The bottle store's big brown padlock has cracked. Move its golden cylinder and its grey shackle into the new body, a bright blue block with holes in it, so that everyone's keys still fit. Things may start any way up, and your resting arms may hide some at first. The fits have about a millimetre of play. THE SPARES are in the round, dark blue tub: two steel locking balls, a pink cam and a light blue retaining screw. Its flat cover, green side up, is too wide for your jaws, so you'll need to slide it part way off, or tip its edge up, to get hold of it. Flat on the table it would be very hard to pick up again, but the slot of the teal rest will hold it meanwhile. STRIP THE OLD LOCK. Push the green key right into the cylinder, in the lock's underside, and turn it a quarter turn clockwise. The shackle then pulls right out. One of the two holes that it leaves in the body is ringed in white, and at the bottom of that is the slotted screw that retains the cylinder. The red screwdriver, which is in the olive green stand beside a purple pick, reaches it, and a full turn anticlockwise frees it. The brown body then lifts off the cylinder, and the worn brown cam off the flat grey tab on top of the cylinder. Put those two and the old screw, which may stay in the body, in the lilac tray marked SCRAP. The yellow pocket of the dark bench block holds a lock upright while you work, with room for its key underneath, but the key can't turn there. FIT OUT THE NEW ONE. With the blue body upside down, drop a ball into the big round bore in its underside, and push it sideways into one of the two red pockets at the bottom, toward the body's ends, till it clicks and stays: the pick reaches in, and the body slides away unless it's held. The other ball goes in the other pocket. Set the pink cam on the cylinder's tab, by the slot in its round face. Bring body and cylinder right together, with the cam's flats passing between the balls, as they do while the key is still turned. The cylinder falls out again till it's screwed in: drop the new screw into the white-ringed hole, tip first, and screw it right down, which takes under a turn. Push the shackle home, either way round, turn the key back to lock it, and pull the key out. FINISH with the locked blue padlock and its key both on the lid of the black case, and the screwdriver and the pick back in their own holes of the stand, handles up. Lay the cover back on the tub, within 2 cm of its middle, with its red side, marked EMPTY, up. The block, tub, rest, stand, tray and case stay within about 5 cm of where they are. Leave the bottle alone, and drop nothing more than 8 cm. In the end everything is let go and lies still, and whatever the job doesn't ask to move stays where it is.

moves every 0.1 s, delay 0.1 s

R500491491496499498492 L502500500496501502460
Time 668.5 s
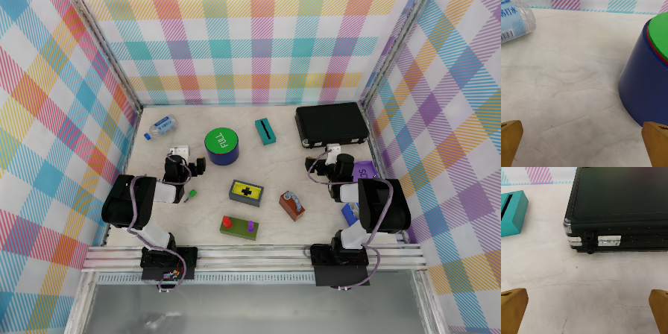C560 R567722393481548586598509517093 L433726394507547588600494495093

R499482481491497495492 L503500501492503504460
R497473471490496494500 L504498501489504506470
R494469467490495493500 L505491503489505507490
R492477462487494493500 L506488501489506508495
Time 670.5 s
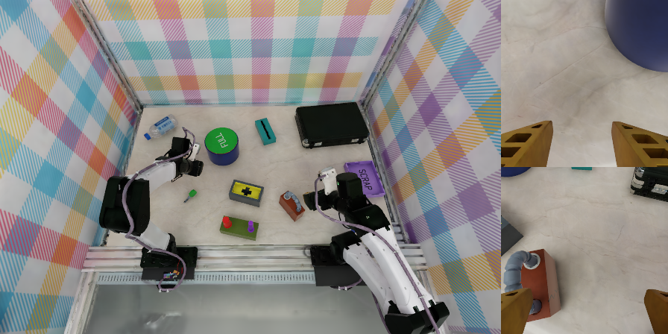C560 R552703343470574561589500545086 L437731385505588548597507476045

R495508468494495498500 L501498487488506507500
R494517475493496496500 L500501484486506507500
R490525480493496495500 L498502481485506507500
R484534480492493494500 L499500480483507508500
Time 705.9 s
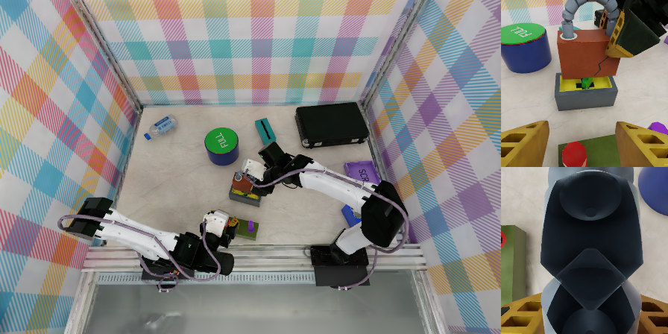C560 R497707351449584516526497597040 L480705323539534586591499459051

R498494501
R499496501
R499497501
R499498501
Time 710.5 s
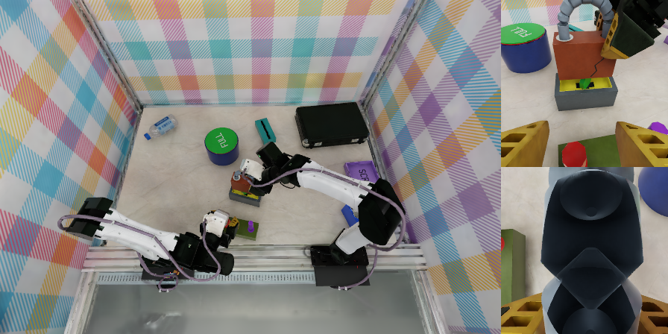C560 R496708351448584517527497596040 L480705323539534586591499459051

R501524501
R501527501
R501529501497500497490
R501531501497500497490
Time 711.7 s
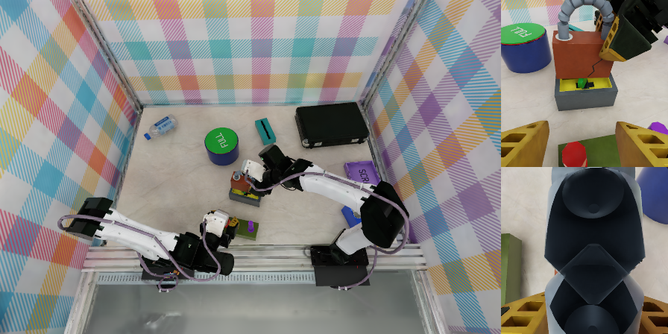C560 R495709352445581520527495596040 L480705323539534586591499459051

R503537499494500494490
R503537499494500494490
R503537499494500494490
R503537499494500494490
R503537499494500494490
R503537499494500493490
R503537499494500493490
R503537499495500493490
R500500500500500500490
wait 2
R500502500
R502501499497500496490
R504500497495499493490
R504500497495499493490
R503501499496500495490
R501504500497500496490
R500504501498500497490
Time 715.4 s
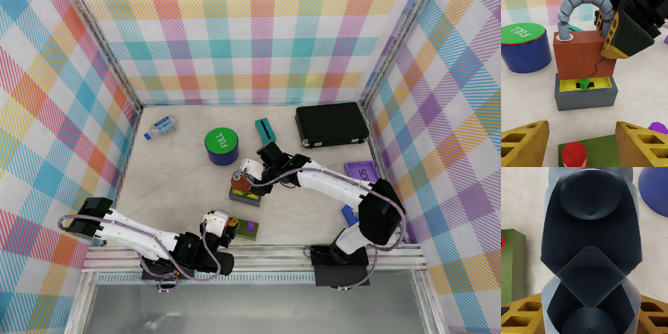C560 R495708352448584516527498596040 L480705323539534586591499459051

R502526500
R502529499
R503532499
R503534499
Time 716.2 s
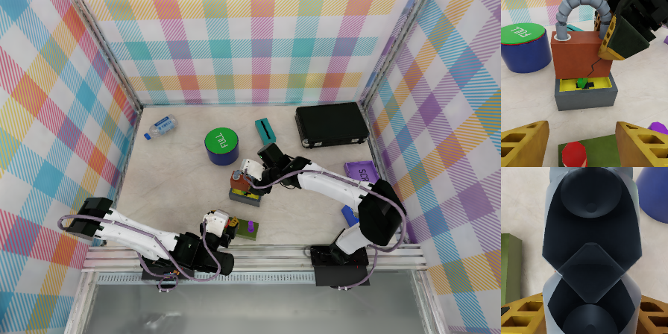C560 R495709352446582519527496596040 L480705323539534586591499459051

R504540497496500496490
R504540497496500495490
R504540497496500495490
R504539497496500495490
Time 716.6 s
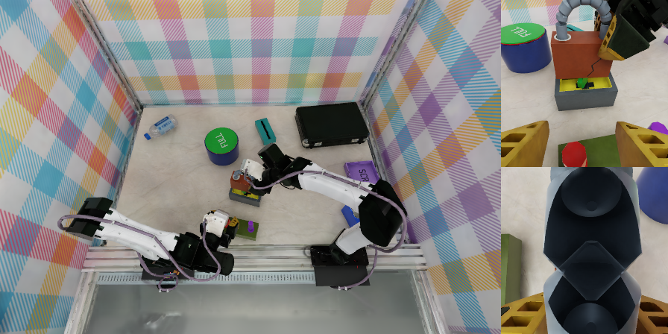C560 R495709352445581519527496596040 L480705323539534586591499459051

R504539497496500495490
R504540497496500495490
R504540497496500495490
R504540497496500495490
R504539497496500495490
R504540497496500495490
R505540497496500495490
R504540497496500495490
R500500500500500500490
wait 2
R500502500
R500502501
R502501499499500499490
R504500497498500498490
R506499495497500497490
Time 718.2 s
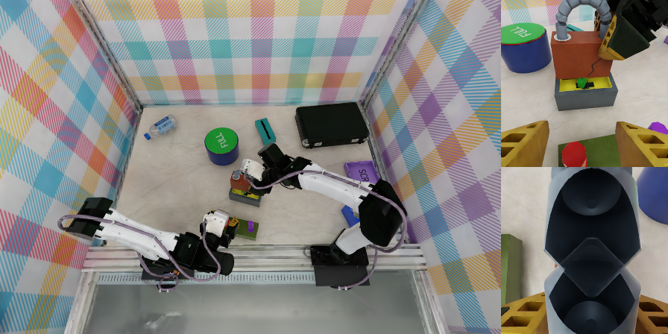C560 R495708352445582519527496596040 L480705323539534586591499459051

R506499495497500497490
R505499496497500497490
R504500497
R503500497
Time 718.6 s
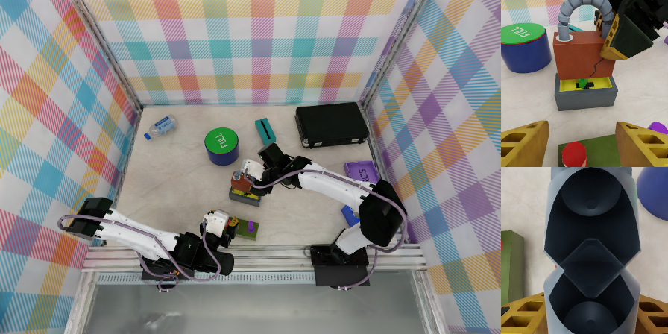C560 R496708352447583517526497596040 L480705323539534586591499459051

R503500498
R503500498
R503500498
R503500498
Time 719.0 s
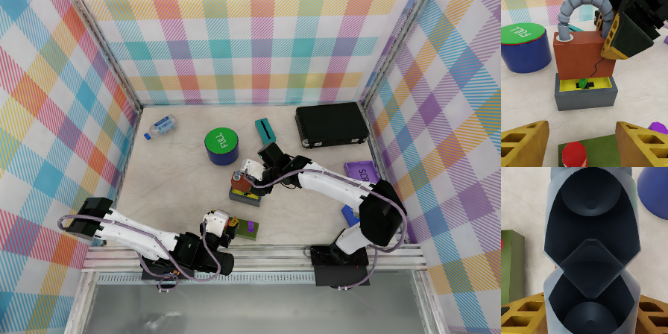C560 R496708352447583517526497596040 L480705323539534586591499459051

R502501498
R502501498
R502501499
R502501499
R501501498
R501501498
R501501498
hold
R501501498
R501501499
R501505499
R501509499
R501514499
R501518500
R500523500
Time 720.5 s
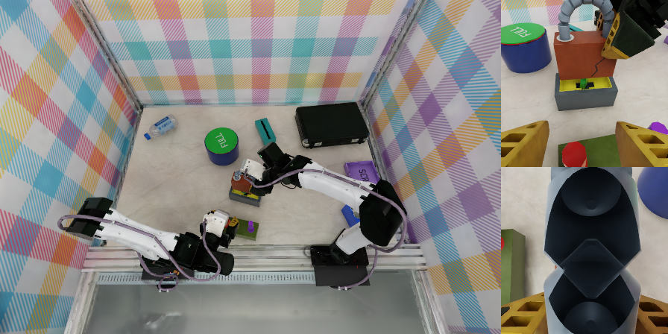C560 R496708352447583517526497596040 L480705323539534586591499459051

R500526499
R500529498
R502531498
R503534498
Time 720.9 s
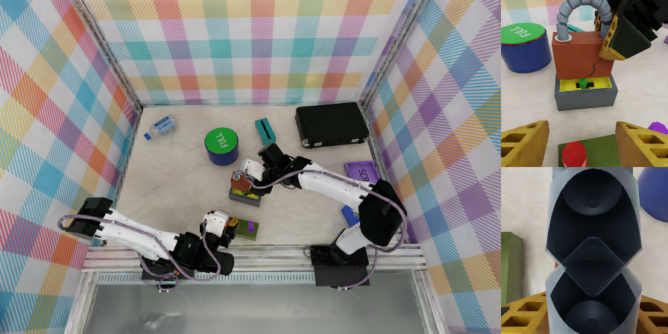C560 R495709352446582518526496596040 L480705323539534586591499459051

R502536498498500498490
R502539498498500497490
R502542499498500497490
R501541499497500496490
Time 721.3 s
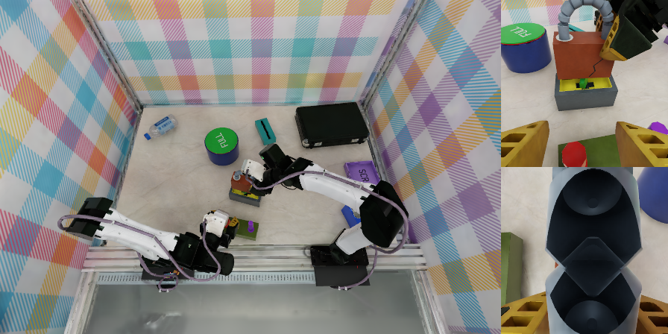C560 R495709352444581519526496596040 L480705323539534586591499459051

R501541499497500496490
R501539499497500496490
R501539499498500496490
R501539499498500496490
R501539499497500496490
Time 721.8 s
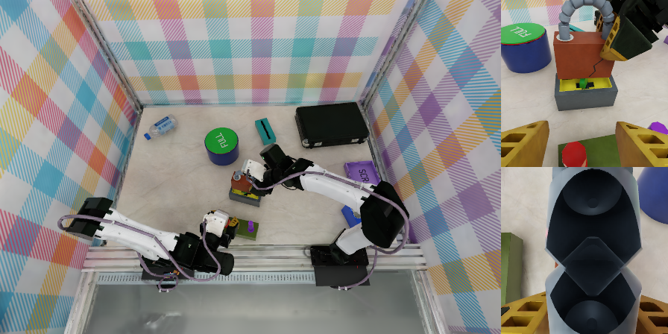C560 R496709352444581519526496596040 L480705323539534586591499459051

R501539499497500496490
R501539499497500496490
R501539499497500496490
R501539499497500496490
R501539499497500496490
R501539499498500496490
R501539499498500495490
R500500500500500500490
hold
R500504500
R499504500
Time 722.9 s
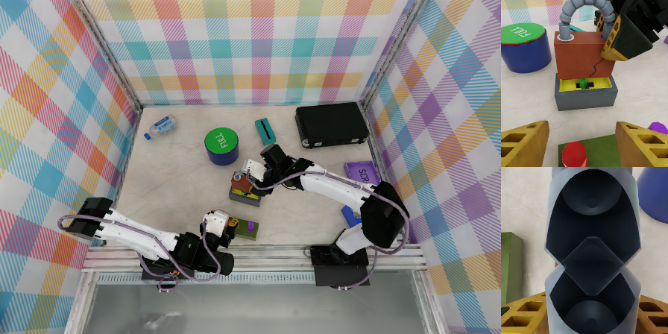C560 R496709352444581518526496596040 L480705323539534586591499459051

R499504501
R500501498498500497490
R500498496497500495490
R500499497497500495490
R499500498499500497490
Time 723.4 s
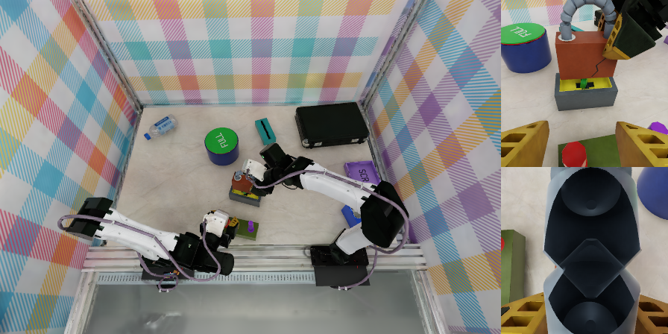C560 R496708351447583516526498596040 L480705323539534586591499459051

R499501498
R499501498
R499501498
R499501498
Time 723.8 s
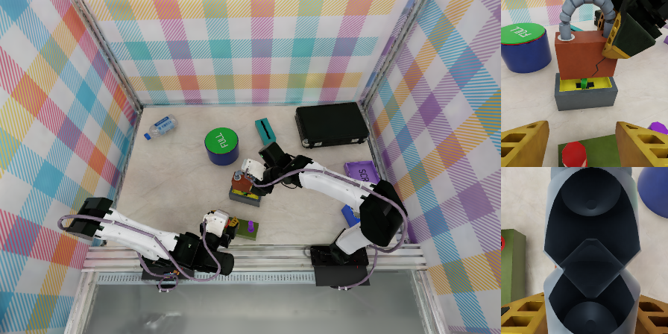C560 R496708351447583516526498596040 L480705323539534586591499459051

R499501498
R499501498
hold
hold
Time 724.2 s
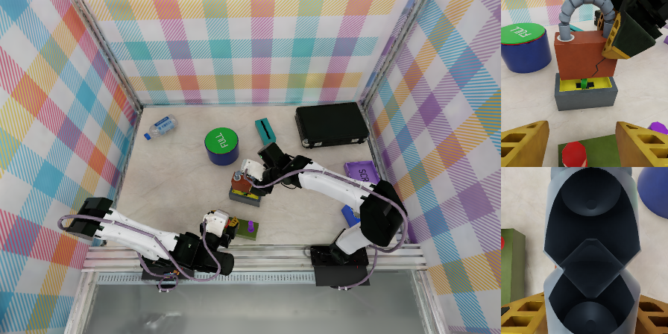C560 R496708351448584517526497596040 L480705323539534586591499459051

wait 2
R500505499
R500509500
R500513500
R500517500
R500520500
R500523500
R501527499
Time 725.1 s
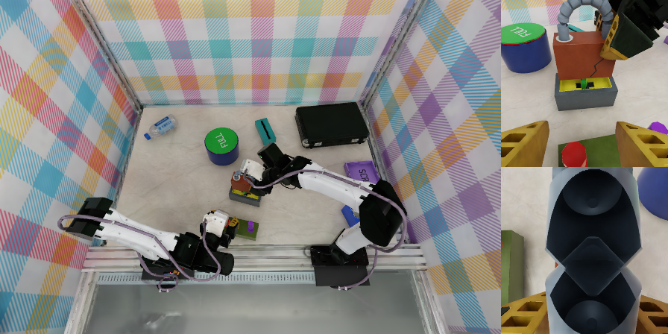C560 R495708352447583518527496596040 L480705323539534586591499459051

R502530499
R502533499497500498490
R502536499497499498490
R502537499497499498490
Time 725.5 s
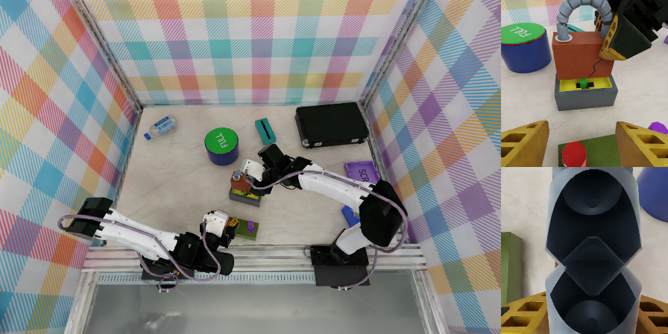C560 R495708352446582519527496596040 L480705323539534586591499459051

R502540499497499498490
R502543499497499497490
R501543500497499497490
R501541500497499497490
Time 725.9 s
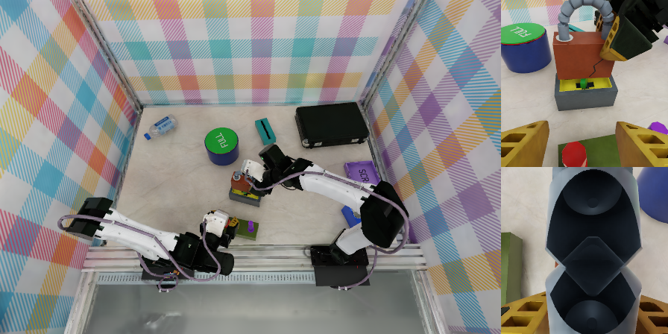C560 R495709352445581519527495596040 L480705323539534586591499459051

R501541500497499497490
R501541500497499497490
R501541499497499497490
R501541500497499497490
R502541499497499496490
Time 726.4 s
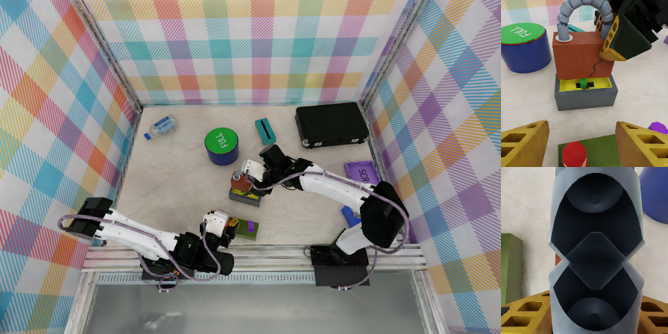C560 R495709352444581519527495596040 L480705323539534586591499459051

R502541499497499496490
R502541499497499496490
R502541499497499496490
R502541499497499496490
R502541499497499496490
R502541499497499496490
R502541499497499496490
R500500500500500500490
hold
R500500500
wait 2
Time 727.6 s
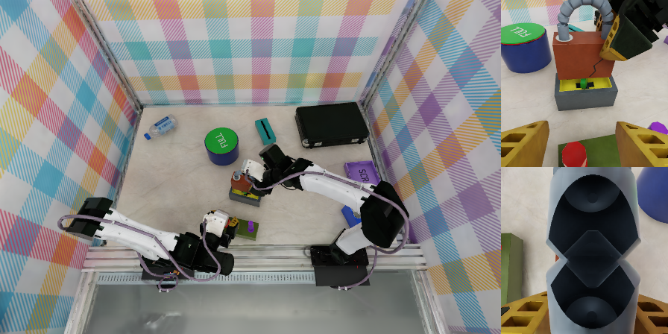C560 R496708352445581519527496596040 L480705323539534586591499459051

hold
R498501501
R498500501
R499496501500498500490
R499491502500497500490
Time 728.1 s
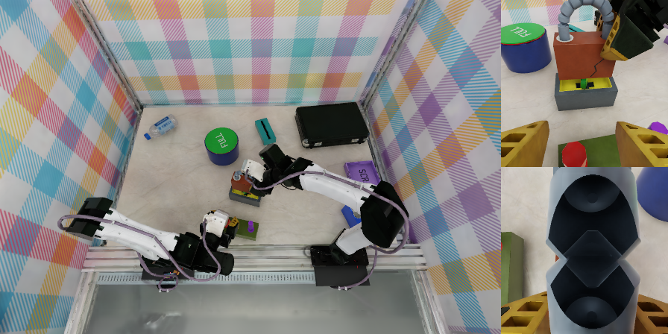C560 R496708352446582518527496596040 L480705323539534586591499459051

R499492503500490500490
R499492503500484500490
R499493504500479501490
R500494503500475502490
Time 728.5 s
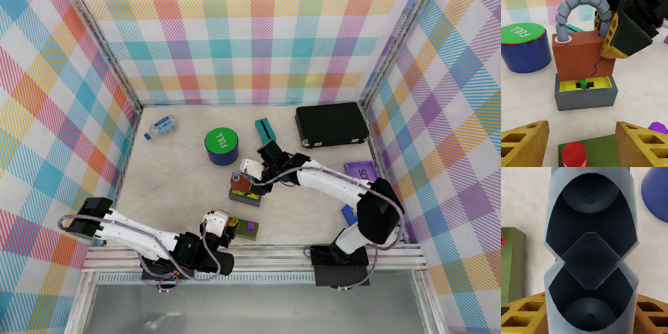C560 R495708352447584511517497598040 L480705323539534586591499459051

R500494502500475503490
R501494502500476503490
R501494500500483503490
R501494498501489503490
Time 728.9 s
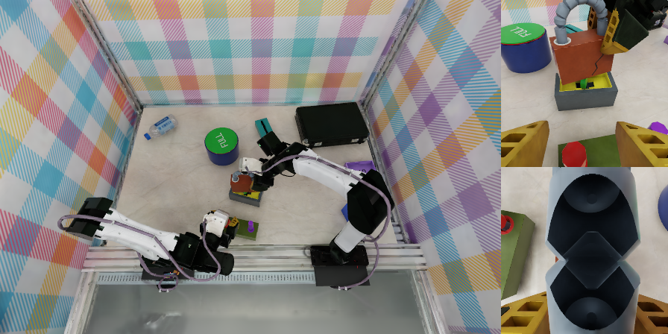C560 R495708353447585499497499600040 L480705323539534586591499459051

R501494498501493503490
R501494498500495504490
R500494499500496504490
R500494499499497504490
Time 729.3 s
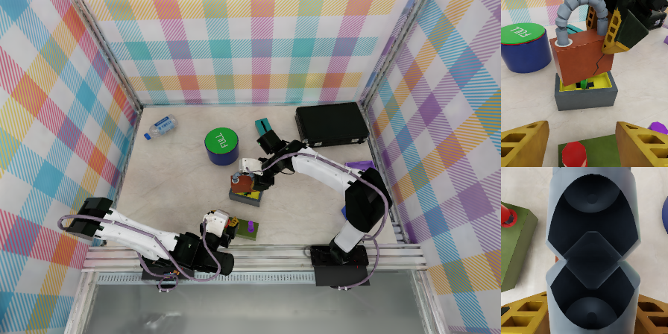C560 R496708353447585498493497600040 L480705323539534586591499459051

R500494499499498504490
R499495499499499503490
R499495500
R498495502
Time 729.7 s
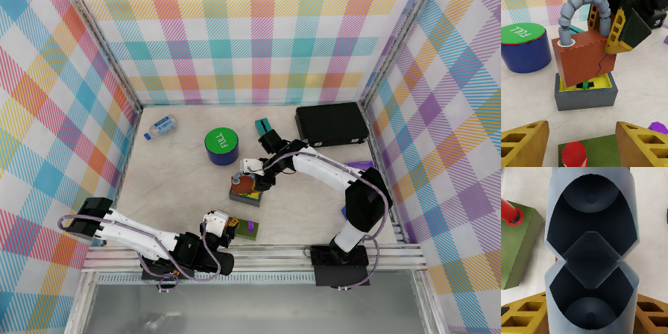C560 R496708352446584496491499600040 L480705323539534586591499459051

R498495502
R498496502
R498496502
R498496502
R498496502
R498496502
R498496502
R498496504501495501490
R497495506501489501490
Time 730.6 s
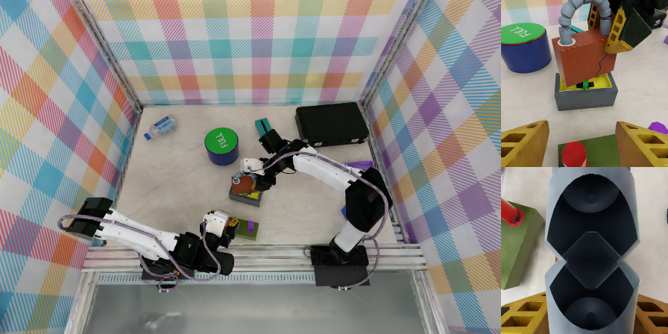C560 R496707352446584495491499600040 L480705323539534586591499459051

R497496507501485500490
R499501507501482498490
R503507502500487496490
R505508498499491496490
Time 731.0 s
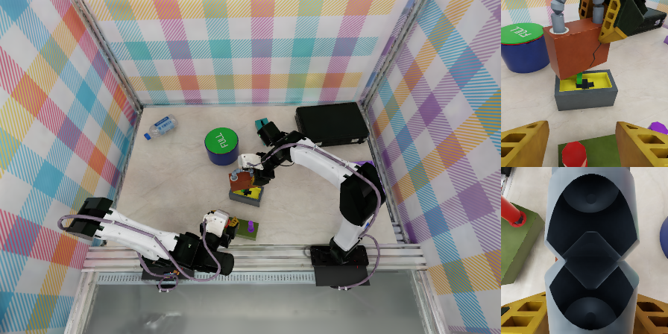C560 R494704355444582490477497597040 L480705323539534586591499459051

R506508496499495497490
R505507497499497497490
R503506499
R503506500
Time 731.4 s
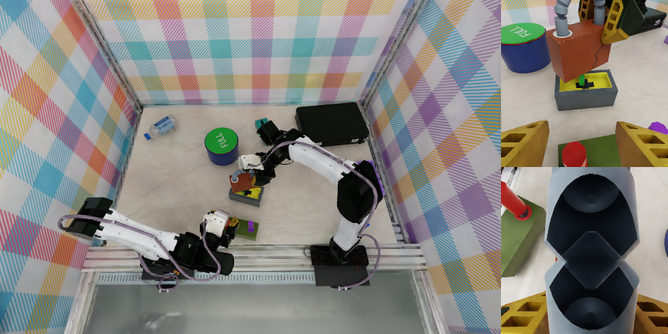C560 R495705354446583487473497596040 L480705323539534586591499459051

R503506500
R502505501
R502503501
R501501501
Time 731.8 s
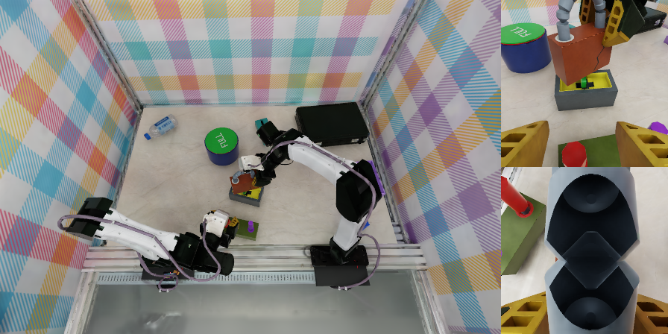C560 R495706354447584486472499596040 L480705323539534586591499459051

hold
R501501502
R501501501
R501501501
R501501501
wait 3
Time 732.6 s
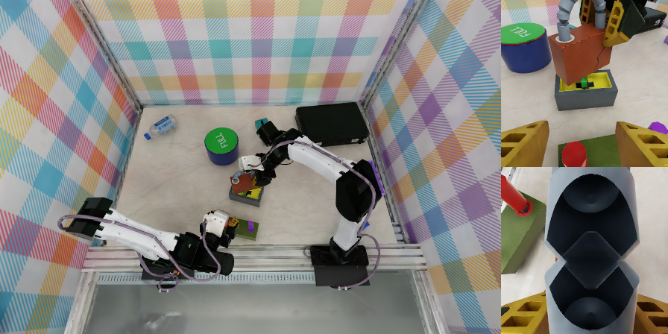C560 R495706354447584486472499596040 L480705323539534586591499459051

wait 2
R501500500500498501490
R503501501500496502490
R503504501500496502490
R501506499500496502490
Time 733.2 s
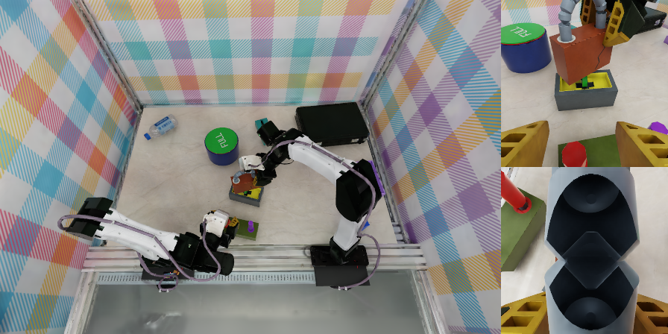C560 R497707355448584486471498596040 L480705323539534586591499459051

R499508497499497502490
R499510497499497502490
R498512497499498502490
R499514497
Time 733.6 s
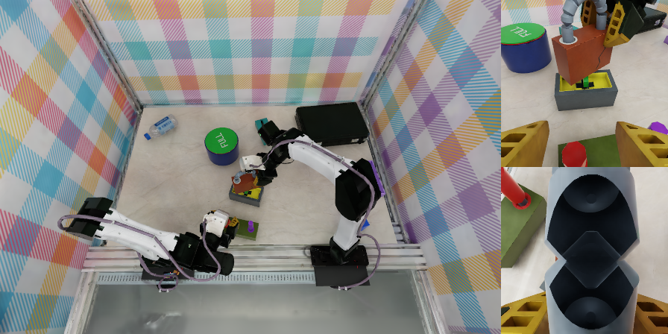C560 R497707355448584486469497595040 L480705323539534586591499459051

R499515498
R498516498
R498514498
R499513498
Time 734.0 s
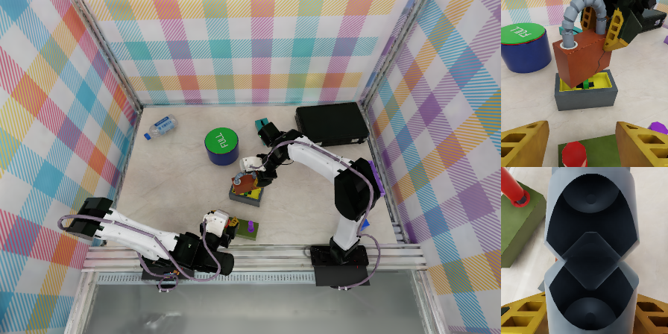C560 R496709355447584486469497595040 L480705323539534586591499459051

R500512498
R500510498
R499508498
R499506498
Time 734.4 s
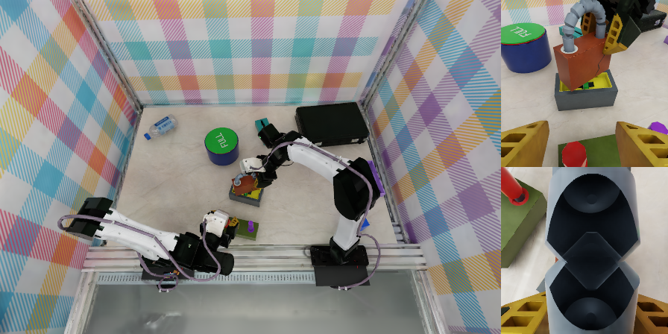C560 R497711355448584485469497595040 L480705323539534586591499459051

R499503499
hold
hold
R498499499
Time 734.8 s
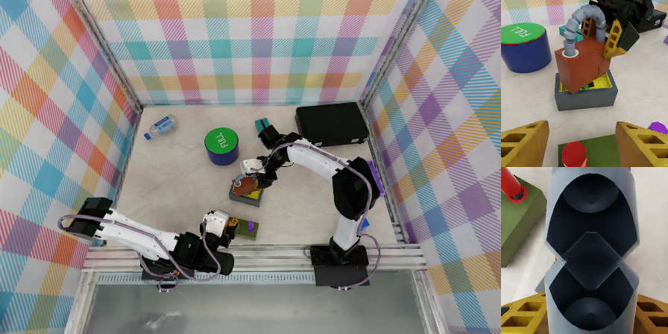C560 R497712355447583485469497595040 L480705323539534586591499459051

hold
hold
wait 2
R500501498499505500490
R501502497499509500490
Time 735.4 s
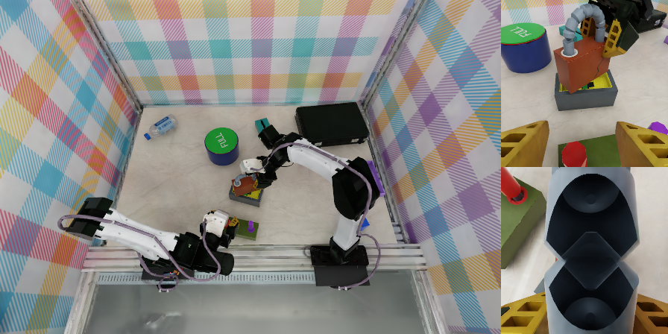C560 R496712355446583485469497595040 L480705323539534586591499459051

R501501496499514500490
R500495497501517501490
R501492499502519500490
R501492498503520499490
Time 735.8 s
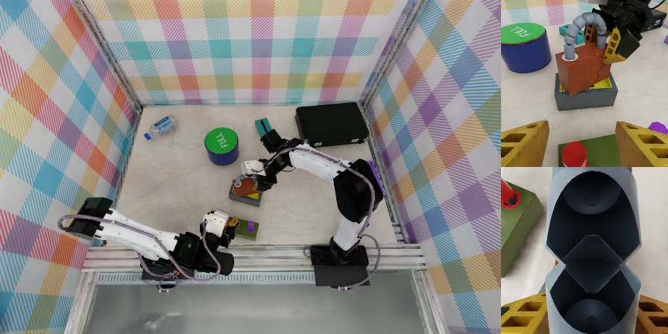C560 R497715354443582489481500598040 L480705323539534586591499459051

R500492499503521498490
R501492500503522498490
R501491501503522499490
R501491501503522499490
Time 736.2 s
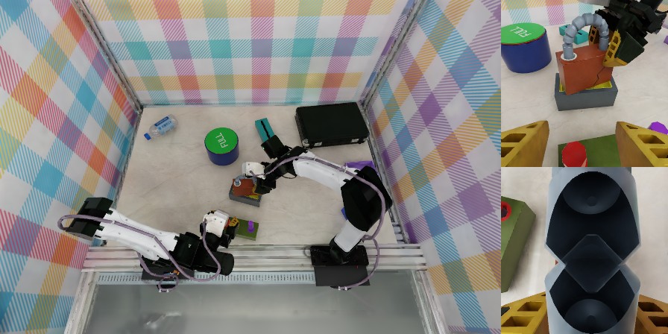C560 R497715352443582499498500600040 L480705323539534586591499459051

R501491501503522499490
R500491501503522499490
R500491501503523500490
R501491501503523500490
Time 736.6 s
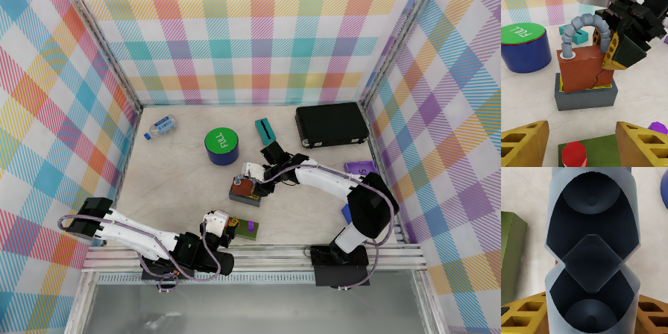C560 R496715352445583509515500599040 L480705323539534586591499459051

R501491501503523500490
R500491502504523500490
R501491502504521500490
R501491503504519501490
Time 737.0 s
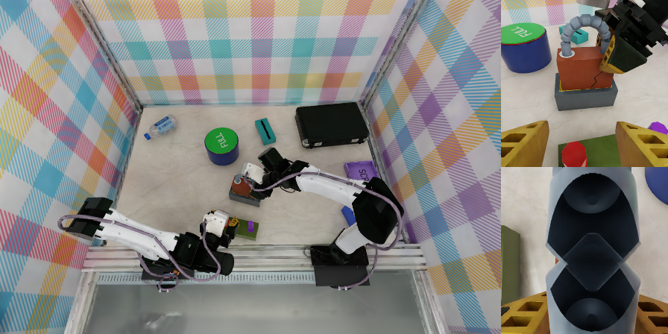C560 R496715351448583518532500595040 L480705323539534586591499459051

R502491504504509501490
R503490506505500500490
R503490507505494500490
R502490507505489500490
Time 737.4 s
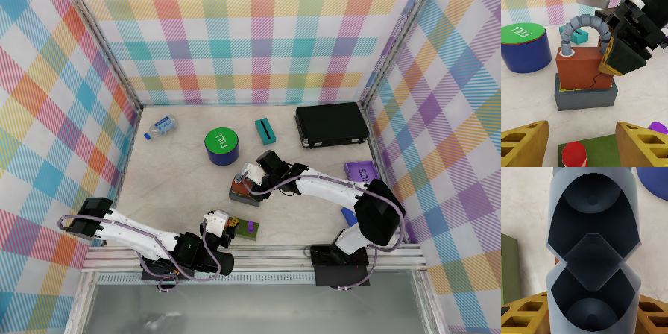C560 R496715351448583519535500594040 L480705323539534586591499459051

R501490506504491500490
R500490506504494500490
R499491505504498499490
R499491505504499499490
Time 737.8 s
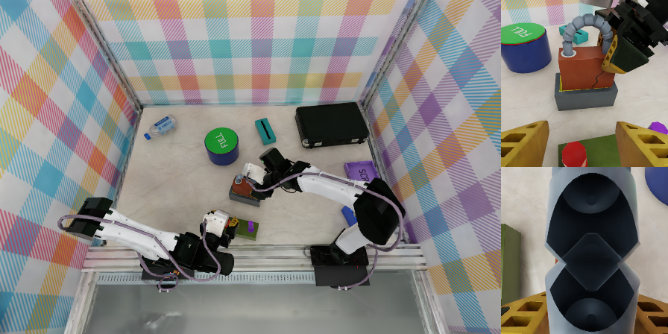C560 R496715351446582515527500596040 L480705323539534586591499459051

R499490505503500499490
R499491505503501499490
R499491505503501500490
R499493505503501500490
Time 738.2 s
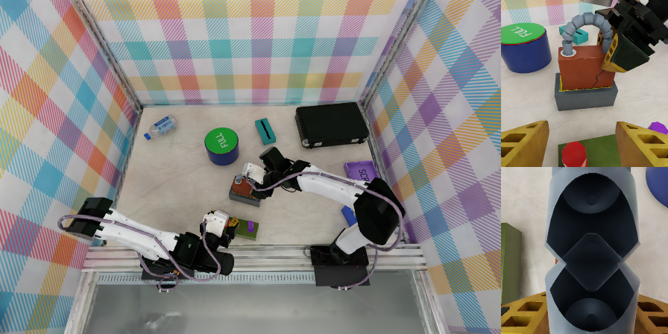C560 R496714351446583515526499597040 L480705323539534586591499459051

R499494505503501500490
R499494505503502500490
R499496505503502500490
R500497505503502500490
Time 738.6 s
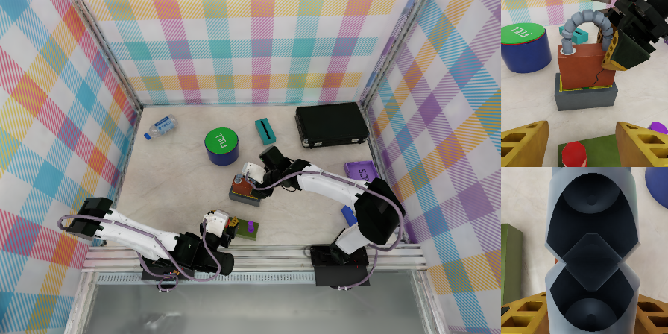C560 R496714351446583515526499597040 L480705323539534586591499459051

R500497506503502501490
R500497505503501501490
R499497504
R499497504
R499497504
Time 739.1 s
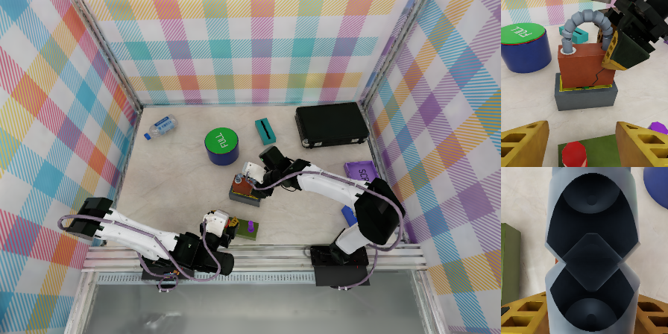C560 R496714352447583516527498596040 L480705323539534586591499459051

R499497503
R499497501
R499497501
R499497501
R499498501
R499498500
R499498500
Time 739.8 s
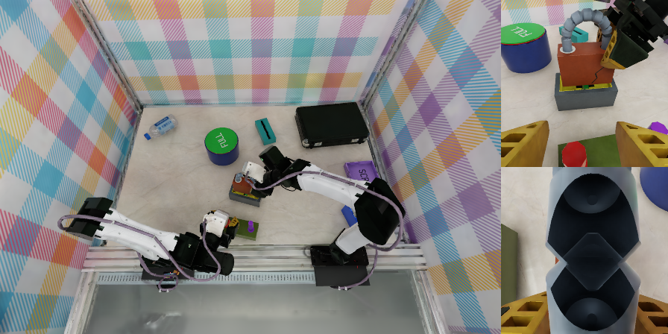C560 R496713352447583517527497596040 L480705323539534586591499459051

hold
hold
hold
hold
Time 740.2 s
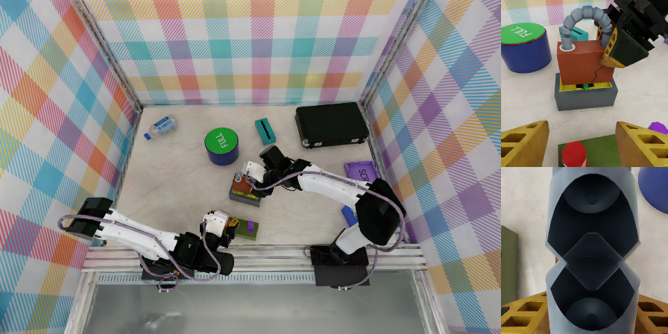C560 R496713352446582518527497596040 L480705323539534586591499459051

R498502499
R496504498499499500490
R496503499
R497504499
R498504498
R498504498
R498504498
R498504498
R498504498
R499504499
R499504499
R499504499
R499504499
R499504499
